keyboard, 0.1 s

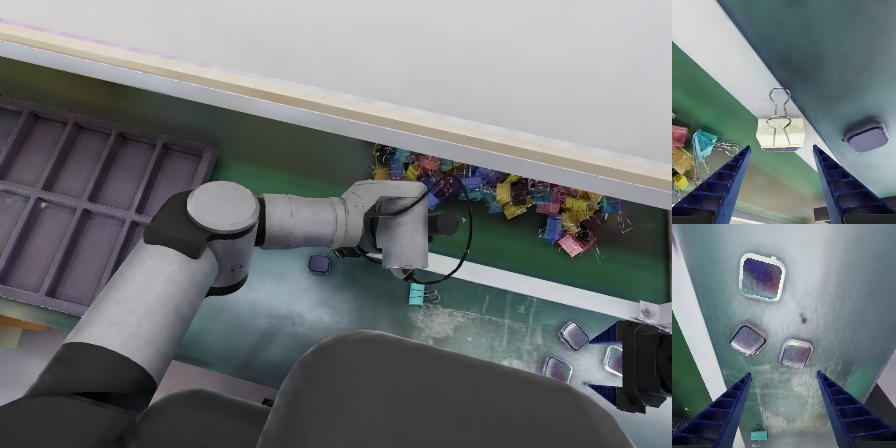R 449 795 11, -14 99 3, -19 1 -98, 71. L 31 854 270, -21 95 22, -72 0 -70, 68. Camera 876, 0 95 32, 100 0 0

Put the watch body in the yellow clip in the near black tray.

R> a3 f3 s1 i1 e1 j1 x1 L> f2 x5
